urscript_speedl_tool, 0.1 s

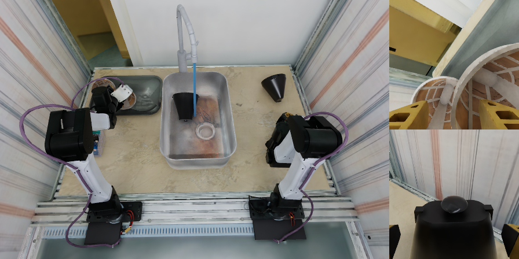R 446 756 455, 78 12 62, 62 0 -78, 92. L -376 742 627, -13 37 92, 57 79 -23, 39. Camera 849, -1 87 49, 100 1 0

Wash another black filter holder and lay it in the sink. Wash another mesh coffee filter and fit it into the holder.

speedl(in_tool([0.004, -0.003, 0.002, 0.00, 0.01, -0.06]), a=5) # right
rq_move(0) # right
speedl(in_tool([-0.002, 0.004, -0.002, -0.04, 0.00, 0.07]), a=5) # left
rq_move(144) # left
